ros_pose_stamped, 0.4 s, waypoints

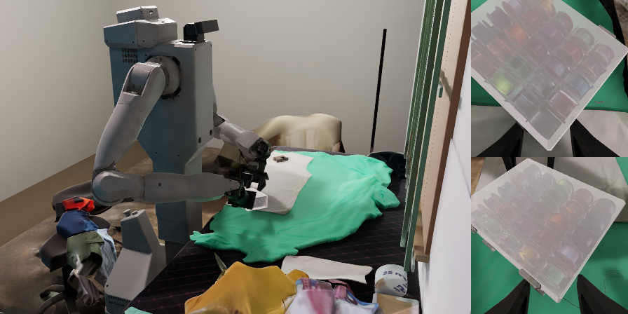R 366 -110 82, 1 75 -66, 100 -2 -1, 41. L 342 26 71, 1 -74 -67, -100 -3 1, 41. Camera 885 -1651 879, -33 88 -34, 94 35 0
right_pose: {position: {x: 0.3663, y: -0.1100, z: 0.0821}, orientation: {x: -0.652, y: -0.638, z: -0.291, w: 0.289}}
right_gripper: {position: 0.0407}
left_pose: {position: {x: 0.3423, y: 0.0261, z: 0.0715}, orientation: {x: 0.658, y: -0.635, z: 0.285, w: 0.286}}
left_gripper: {position: 0.0412}

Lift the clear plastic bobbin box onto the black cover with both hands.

right_pose: {position: {x: 0.3158, y: -0.2541, z: 0.0832}, orientation: {x: -0.742, y: -0.525, z: -0.338, w: 0.244}}
right_gripper: {position: 0.0399}
left_pose: {position: {x: 0.3412, y: -0.1377, z: 0.0832}, orientation: {x: 0.533, y: -0.735, z: 0.240, w: 0.344}}
left_gripper: {position: 0.0399}
